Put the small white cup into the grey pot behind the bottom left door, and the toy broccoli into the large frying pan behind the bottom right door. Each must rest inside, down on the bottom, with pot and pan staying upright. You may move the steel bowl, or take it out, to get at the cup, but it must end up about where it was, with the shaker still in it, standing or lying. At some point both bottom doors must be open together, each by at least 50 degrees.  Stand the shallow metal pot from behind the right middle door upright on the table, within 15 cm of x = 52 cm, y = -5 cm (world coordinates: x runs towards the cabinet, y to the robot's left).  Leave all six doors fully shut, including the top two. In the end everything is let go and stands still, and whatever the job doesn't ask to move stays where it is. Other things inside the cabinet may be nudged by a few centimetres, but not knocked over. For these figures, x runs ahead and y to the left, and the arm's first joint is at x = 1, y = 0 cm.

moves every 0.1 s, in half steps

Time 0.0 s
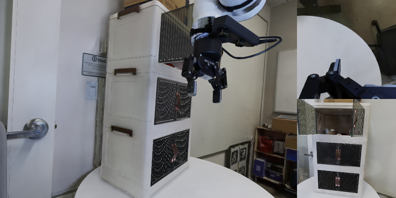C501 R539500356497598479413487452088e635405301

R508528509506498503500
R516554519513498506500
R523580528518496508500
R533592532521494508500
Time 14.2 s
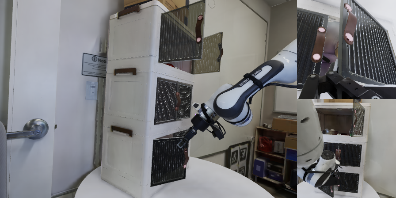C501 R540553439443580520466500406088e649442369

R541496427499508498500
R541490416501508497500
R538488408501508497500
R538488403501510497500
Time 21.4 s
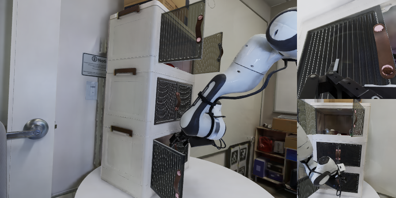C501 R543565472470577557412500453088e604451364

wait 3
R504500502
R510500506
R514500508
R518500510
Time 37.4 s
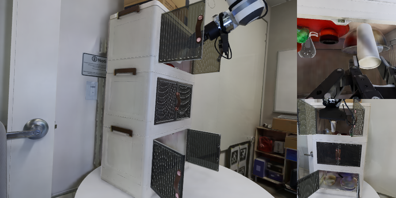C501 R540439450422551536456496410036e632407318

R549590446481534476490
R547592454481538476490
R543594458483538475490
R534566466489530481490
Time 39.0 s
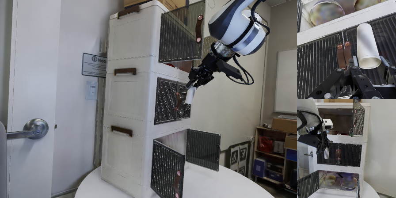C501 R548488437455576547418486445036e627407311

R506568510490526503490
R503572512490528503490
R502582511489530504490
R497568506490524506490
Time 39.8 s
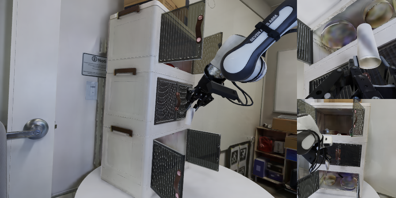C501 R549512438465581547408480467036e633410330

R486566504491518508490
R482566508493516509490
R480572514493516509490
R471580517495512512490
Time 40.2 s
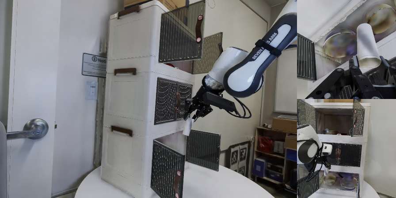C501 R548524438466582546406476475036e630414337

R463586520496508514490
R459582522496504514490
R453582523499498514490
R448580526500494516490
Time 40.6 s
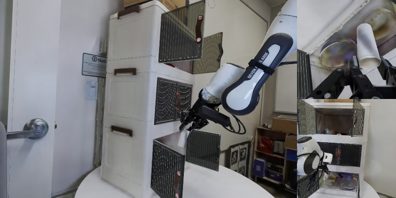C501 R544537438461581544408469476036e625421347

R449572528502492515490
R446572530503488517490
R441574530506484518490
R444566531508482518490
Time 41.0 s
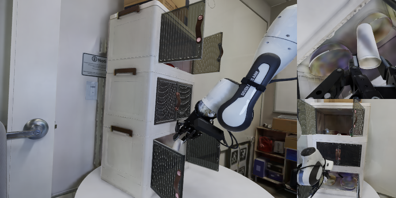C501 R537549440453578541412462472036e622430357

R442570532508480518490
R444568531508478518490
R446562530508480518490
R457544530508484514490
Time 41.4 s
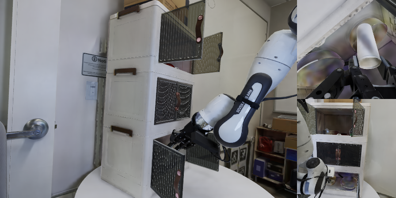C501 R531559441444573538418456463036e623443367

R462536527508486514490
R465528523507488512490
R466522520507488512490
R472520519508490509490
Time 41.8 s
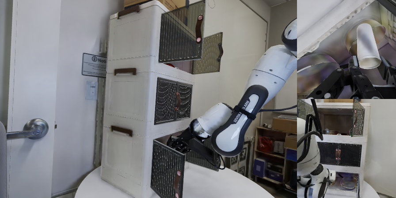C501 R527565443438570536422453458036e625452373

R475518517507490508490
R479516515506492506490
R479512512506492506490
R482512513506492506490
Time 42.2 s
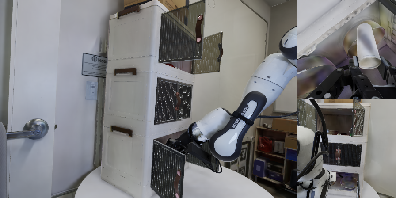C501 R525568444436568535425452456036e626458376

R482510513506492506490e520542518
R486508511506494506490
R490506511505496504490
R494504510
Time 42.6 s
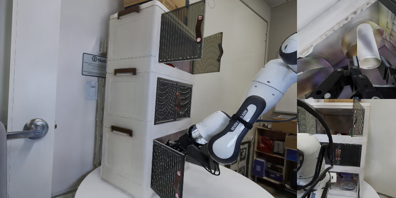C501 R523570444433566534427450453036e628462378

R493498509
R493494509
R495494508
R497496506
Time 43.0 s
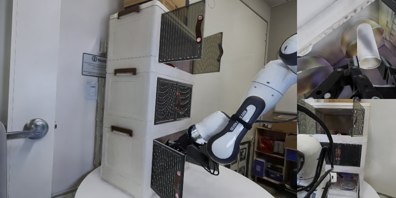C501 R523569445433566535427451453036e628462378

hold
hold
hold
hold
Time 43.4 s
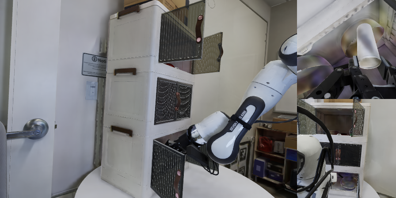C501 R522569445433565535427451452036e628463378

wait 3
R482504508494506506490
R462510518488512512490
R446514527484516516490
R438518532483518519490
R441516535490514518490
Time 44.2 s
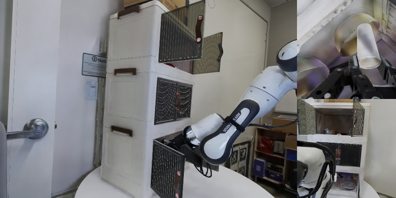C501 R516569448429561536429443457036e627469379

R444514535496510516490
R448514533504502511490
R447514531511496507490
R448518526520488502490
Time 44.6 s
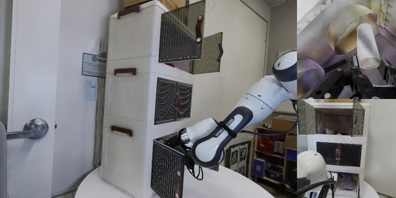C501 R509570452426556538433440457036e625478380

R451524524526484496490
R458532520525482492490
R465538519526482489490
R471540515523484489490
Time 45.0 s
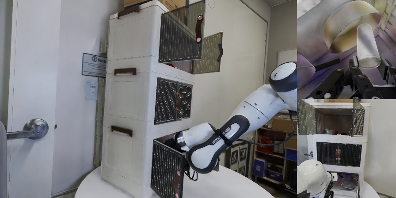C501 R505574454424552538436447445036e623487380

R475540512522484487490
R477542509521484485490
R477540509520484483490
R479538508519486484490
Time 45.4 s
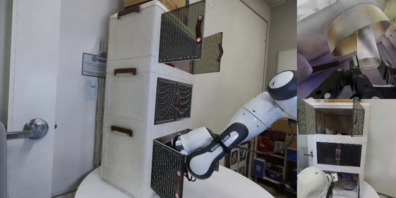C501 R503579455424553538437457435036e622494380

R481534507517488485490
R481530504515490486490
R481528504513490487490
R483526503513490487490e489530493
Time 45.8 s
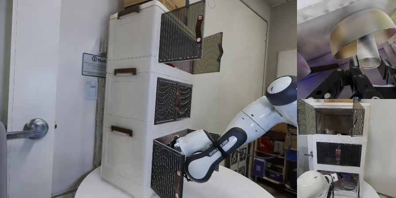C501 R502582456425553539439465429036e621498379

R483526503513490487490
R488524503510490489490
R487518501507494491490
R490512499504496495490
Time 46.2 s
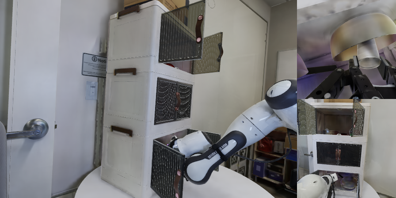C501 R500584457425554539440470426036e620501378

R496510500502498496490
R494508497
R492506498501496495516
R494504497500498496516
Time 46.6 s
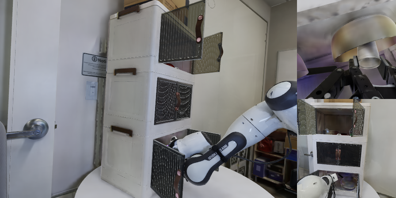C501 R500585457425554539440471425039e620502378

R495502499501498497516
R499502498499500498510
hold
hold
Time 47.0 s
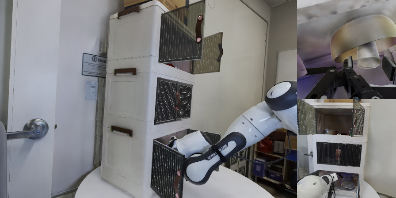C501 R500585457425555538441472425052e620503378

hold
hold
hold
hold
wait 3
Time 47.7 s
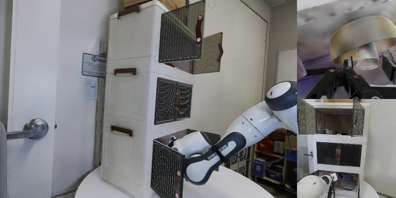C501 R500586456426555538440471425052e620503378

hold
hold
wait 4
R513490495
R523482489
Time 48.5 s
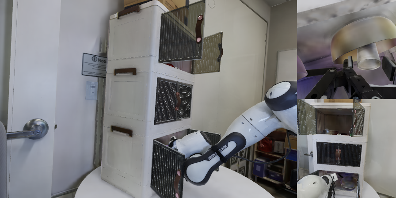C501 R500586457426555539440472425052e619501378

R539468479503498498500
R549458469501496495500
R564446460503492485500
R577438450503488477500
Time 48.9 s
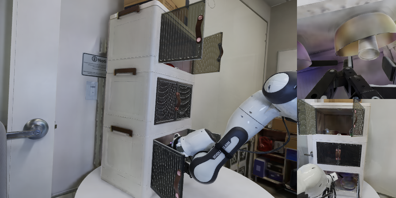C501 R505580456426555540441477423052e618491379

R598428438504486475500e534314499
R617422422504484472500e548304488
R629414415502488471500
R604440420500490477500
